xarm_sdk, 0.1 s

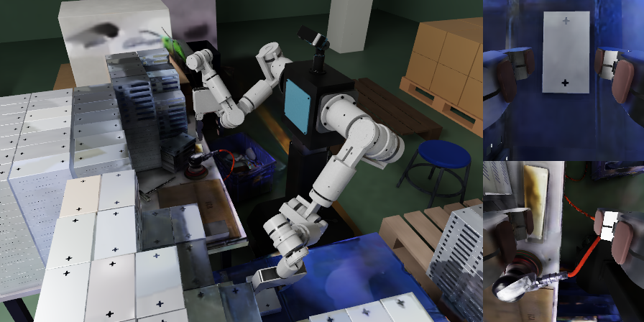R 359 -438 213, 1 0 -100, -100 2 -1, 101. L 411 483 73, -1 -44 -90, -99 10 -4, 102. Camera 779 1245 1228, -28 -78 -56, -94 34 0
right.set_servo_cartesian([358.6, -437.7, 213.4, -179.6, 0.2, -91.1])
right.set_gripper_position(850)
left.set_servo_cartesian([411.3, 483.2, 73.3, -177.3, -26.1, -97.2])
left.set_gripper_position(847)

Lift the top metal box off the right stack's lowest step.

right.set_servo_cartesian([365.2, -436.3, 250.8, -179.8, -4.7, -84.3])
left.set_servo_cartesian([409.3, 481.1, 70.9, -177.4, -26.3, -97.2])
left.set_gripper_position(844)
